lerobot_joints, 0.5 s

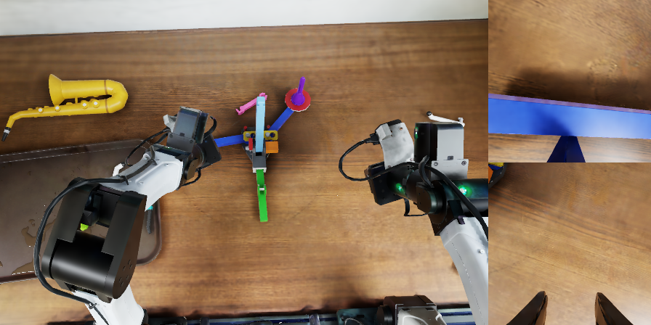R joints -1 64 51 -49 -8 -13, 274 -226 173, 48 14 -87, 27 -96 0, 32. L joints -19 107 56 -9 1 -40, 391 113 22, 45 -17 -88, 29 -90 32, 0. Camera 27 35 890, 36 -1 -93, -4 -100 0
{"right_j1.pos": -0.9, "right_j2.pos": 63.5, "right_j3.pos": 51.2, "right_j4.pos": -49.1, "right_j5.pos": -8.1, "right_j6.pos": -12.7, "right_grip.pos": 35, "left_j1.pos": -19.1, "left_j2.pos": 107.5, "left_j3.pos": 55.6, "left_j4.pos": -8.9, "left_j5.pos": 0.6, "left_j6.pos": -39.6, "left_grip.pos": 0}

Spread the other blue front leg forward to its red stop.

{"right_j1.pos": -0.9, "right_j2.pos": 63.5, "right_j3.pos": 51.2, "right_j4.pos": -49.1, "right_j5.pos": -8.1, "right_j6.pos": -12.7, "right_grip.pos": 35, "left_j1.pos": -15.9, "left_j2.pos": 116.6, "left_j3.pos": 69.2, "left_j4.pos": -14.1, "left_j5.pos": 0.1, "left_j6.pos": -38.9, "left_grip.pos": 0}
